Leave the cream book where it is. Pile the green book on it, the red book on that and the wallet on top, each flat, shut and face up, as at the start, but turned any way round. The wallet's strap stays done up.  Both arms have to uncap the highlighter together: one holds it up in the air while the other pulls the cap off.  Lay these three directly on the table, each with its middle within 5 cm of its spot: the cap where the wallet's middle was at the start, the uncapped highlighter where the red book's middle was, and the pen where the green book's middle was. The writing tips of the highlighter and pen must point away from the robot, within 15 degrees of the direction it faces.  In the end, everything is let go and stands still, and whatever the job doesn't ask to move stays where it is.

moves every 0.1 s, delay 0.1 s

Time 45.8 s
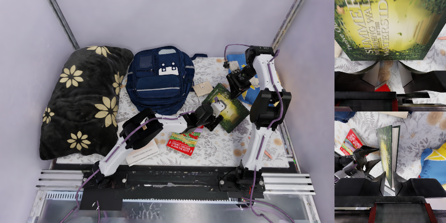C559 R575702392464593503580529553024 L559731377573549548555500417058

R458488465496501496500 L499498498
R464495469499502490500 L493489495
R474502476501503485500 L487481490
R485507483503504483500 L477471484
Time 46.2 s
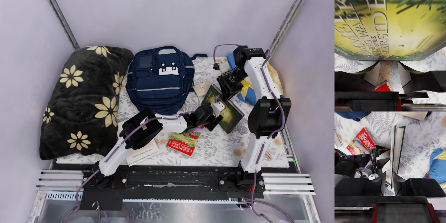C559 R562696383469595505579523557023 L559731377572550548555500417056

R494509489504505482500 L472462481502501498500
R498509492504505483500 L473454481503501496500
R502510495505505483500 L477445481504501493500
R504510497505505483500 L479439482505501491500
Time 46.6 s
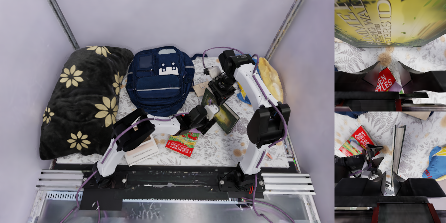C559 R556696379483598512581507558022 L548730371569557546555500417056

R505510498506505482500 L479435482506501490500
R508509500504505486500 L490441489507501489500
R508509501504505485504 L490440490507501488500
R509509501505505485500 L489440489507501487500
